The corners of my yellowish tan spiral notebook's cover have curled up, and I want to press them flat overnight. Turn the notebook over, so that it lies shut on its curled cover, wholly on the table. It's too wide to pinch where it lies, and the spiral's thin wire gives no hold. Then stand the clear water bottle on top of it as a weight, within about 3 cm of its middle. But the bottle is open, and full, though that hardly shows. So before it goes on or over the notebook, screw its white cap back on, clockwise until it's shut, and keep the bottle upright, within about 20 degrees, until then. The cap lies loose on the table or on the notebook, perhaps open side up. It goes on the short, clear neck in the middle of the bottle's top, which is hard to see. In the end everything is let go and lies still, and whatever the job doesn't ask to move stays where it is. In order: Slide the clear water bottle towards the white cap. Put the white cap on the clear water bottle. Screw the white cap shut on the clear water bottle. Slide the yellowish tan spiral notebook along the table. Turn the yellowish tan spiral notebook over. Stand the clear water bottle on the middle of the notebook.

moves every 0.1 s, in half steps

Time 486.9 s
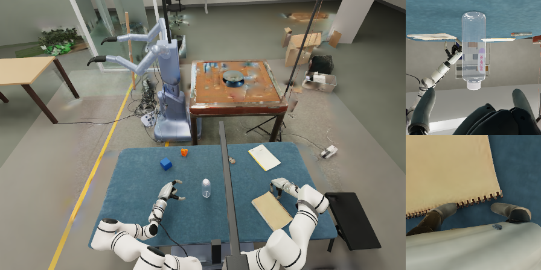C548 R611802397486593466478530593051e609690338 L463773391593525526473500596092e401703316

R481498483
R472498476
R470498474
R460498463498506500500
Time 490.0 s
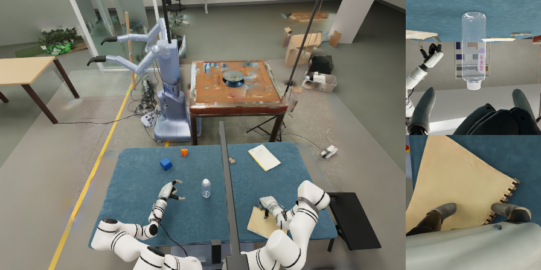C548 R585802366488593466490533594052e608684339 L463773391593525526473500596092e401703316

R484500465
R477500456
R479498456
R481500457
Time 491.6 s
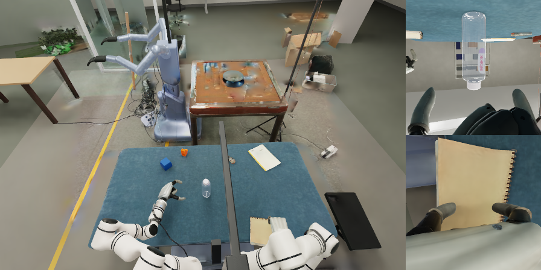C548 R587788339488599512505489599054e618717309 L463773391593525526473500596092e401703316

R515508457537514492509e485556365
R512506475520508495506
R507504480518506495510
R509502481524508494510e475522424
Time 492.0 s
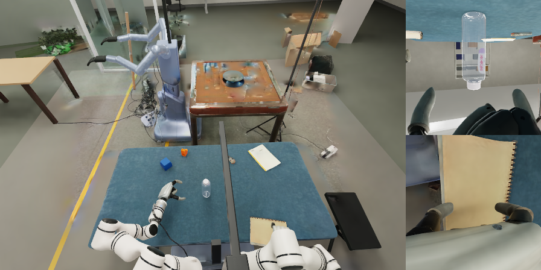C548 R589789333493595530511471595062e615725290 L463773391593525526473500596092e401703316

R510506477522508493507e470520414
R509504487512504497500
R507502490510504497509
R505500490512504497509
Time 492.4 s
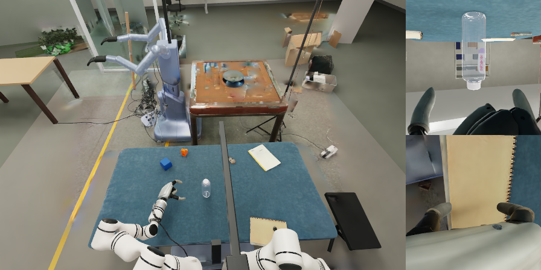C548 R590790329497592540514461591067e610728278 L463773391593525526473500596092e401703316

R505500488514504497507e474506446
R507500488514504495500e472502440
R511504487510506495500
R507502488510504497500
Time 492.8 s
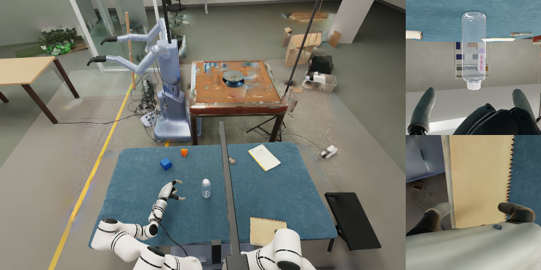C548 R591791326501587549516452586070e604730268 L463773391593525526473500596092e401703316

R504500494508502497500
Re491498483
Re499494486
hold
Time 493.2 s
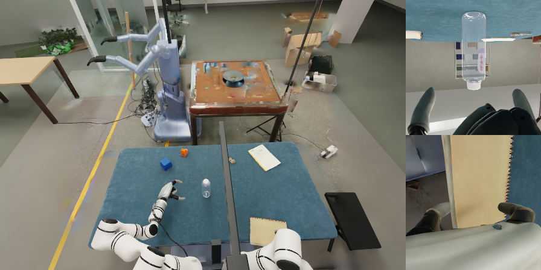C548 R591791326502586551516450585070e601731266 L463773391593525526473500596092e401703316

R502498500
R502498502
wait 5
R498526496498498498500
R496552494498496498500
R496558496
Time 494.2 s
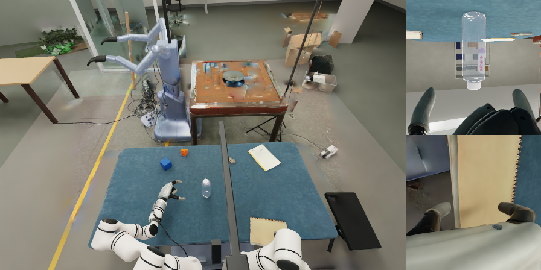C548 R591797325501586551514450585070e597734266 L463773391593525526473500596092e401703316

R500548498
R500542500e447522490
R502542500e440524494
R505526512
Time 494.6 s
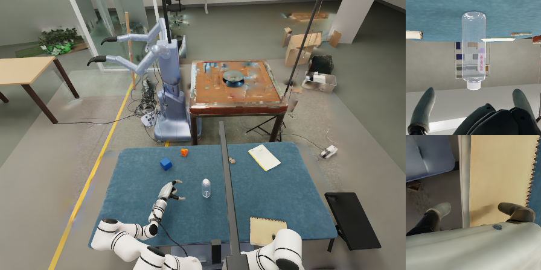C548 R591805326501586550514450585070e589738265 L463773391593525526473500596092e401703316

R506508526
R506502532500500500496
R506504532
R503496518502500500490
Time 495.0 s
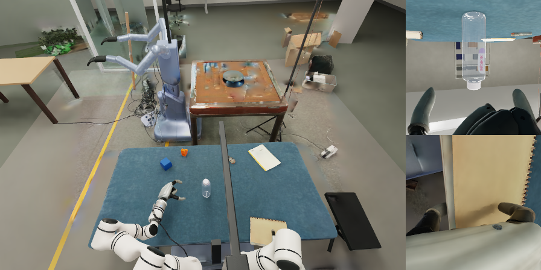C548 R592806331502586550513450586070e590738268 L463773391593525526473500596092e401703316

R502486506502500500490
R500474498502500498491
R498466496
R498462498502498502492
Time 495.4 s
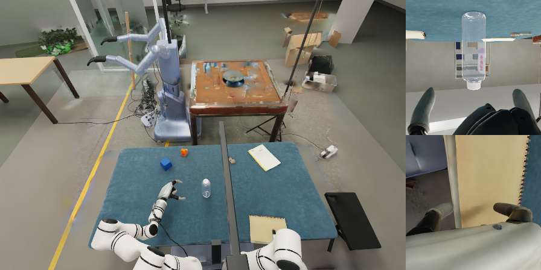C548 R592802331503586551513449585059e594737267 L463773391593525526473500596092e401703316

R500460498502496504493
R500456504502492506489e541464485
R499452508502490506493e545460487
R505450512500492506488
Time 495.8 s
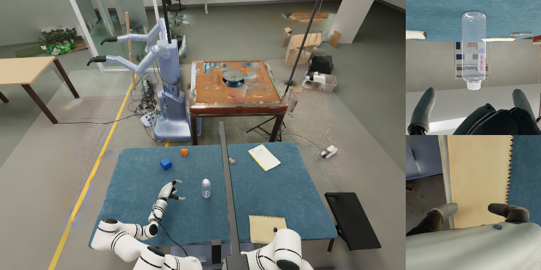C548 R592792332497585552510449585042e604729266 L463773391593525526473500596092e401703316

R503450518500490506491
R502454528499488508486
R504458534499488508491
R503476522500492504500
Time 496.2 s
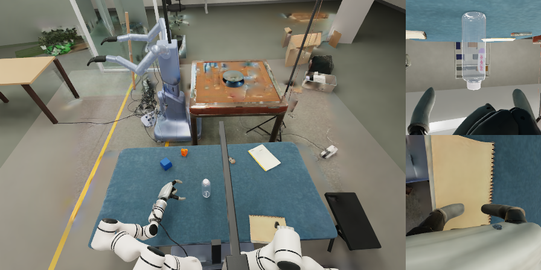C548 R593783338489585551506449586024e613721269 L463773391593525526473500596092e401703316

R504492506
hold
hold
hold
hold
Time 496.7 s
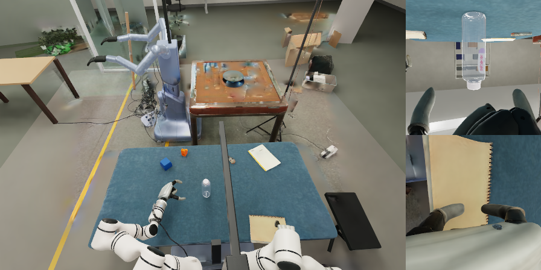C548 R593783338488585551506449586024e613721269 L463773391593525526473500596092e401703316

R503522478501510492522
R509542456501520484522
R502532466501516490512
R504532468501516490524
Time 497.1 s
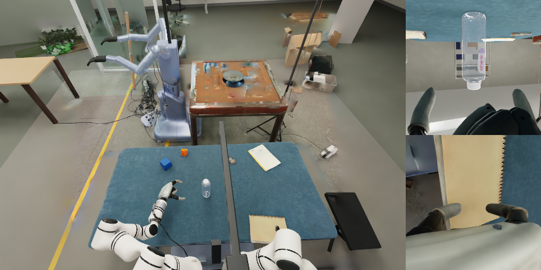C548 R594789332500585552510448585041e605727265 L463773391593525526473500596092e401703316

R511542461501520486523
R506550472501514490514
R502548494502506496505
R502546504
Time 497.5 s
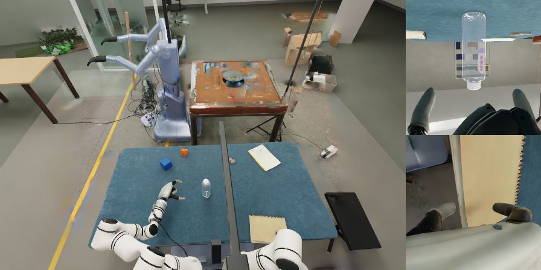C548 R595799328507585552514447584056e594734263 L463773391593525526473500596092e401703316

R502542504
R502528504
R502522506
R502520506
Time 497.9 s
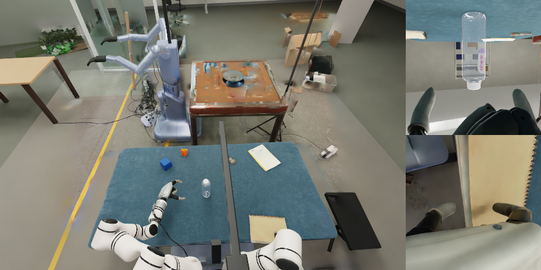C548 R595805328507585553514447584056e587739266 L463773391593525526473500596092e401703316

R502520506
R502514506
R501508510
R503504512
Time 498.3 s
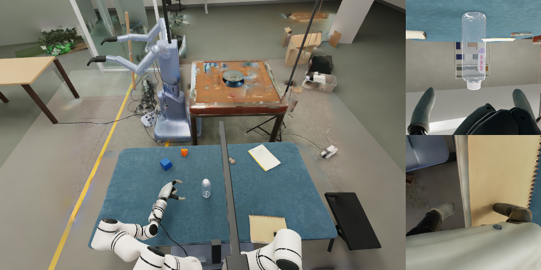C548 R595807330508585552513448584056e585740267 L463773391593525526473500596092e401703316

R501502514
R501502514
R501502508
hold
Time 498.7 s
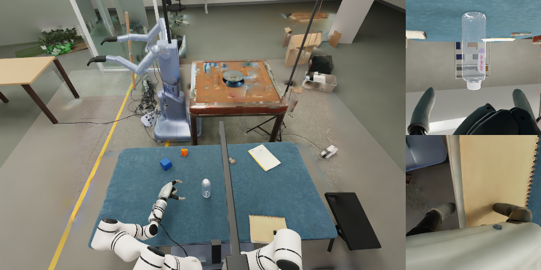C548 R595807332508585552513447584056e585741269 L463773391593525526473500596092e401703316

hold
hold
R502500502
R502500504
R500500504500500500495
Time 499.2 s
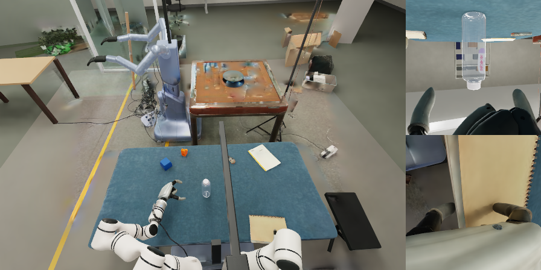C548 R596807332508585552514447584056e585741269 L463773391593525526473500596092e401703316

R500500502500500500495
R500500500500500500489
R500500500500500500489
R500500500500500500489
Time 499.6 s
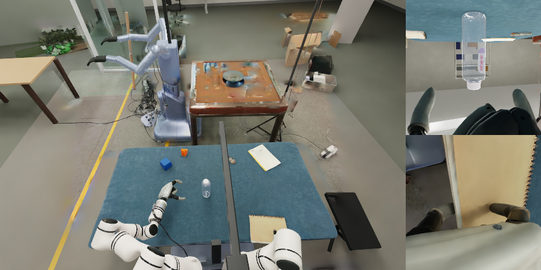C548 R595807333508585552514447584047e585741269 L463773391593525526473500596093e401703316

R500502500498500500489
R500502498498500500489
R500502498500500500489
R498504500500500500489
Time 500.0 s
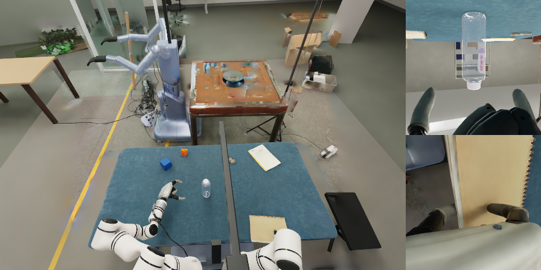C548 R596806333508584553514446583037e586741269 L463773391593525526473500596093e401703316

R498506500498500500489
R498508498496500502489
R500508498496500502495
R500510498498500500495
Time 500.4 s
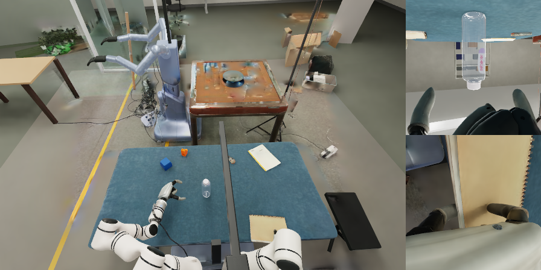C548 R596805333508584553514446583035e586741269 L463773391593525526473500596093e401703316

R498502496498500500495
R498496494496500500505
R498488494
R498484496
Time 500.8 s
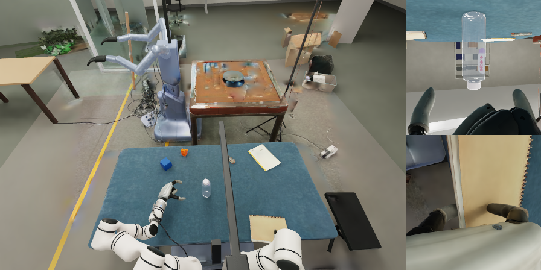C548 R596804332509585552514447584035e589739268 L463773391593525526473500596093e401703316

R498482498
R498482500500498502505
R498478502500496504505
R500476504502494504505
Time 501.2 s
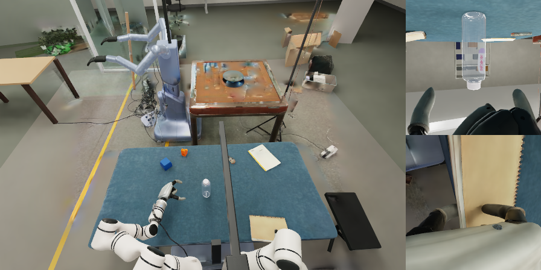C548 R596800332506585552513448584024e595735266 L463773391593525526473500596093e401703316

R500472506502492502505
R499470508502492502505
R499466512502492504505
R499466514500492504505e538470495
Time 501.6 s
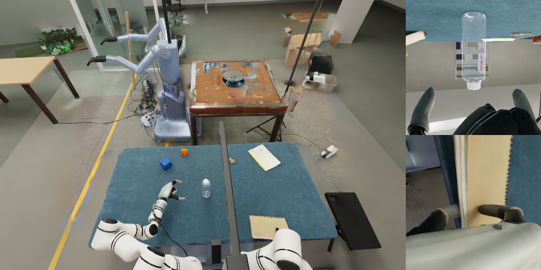C548 R595795334502585552510448585014e601731267 L463773391593525526473500596093e401703316

R499476510500496502505e522480493
R502488504502500500505
R500496500502500500505
R500496500502500500505
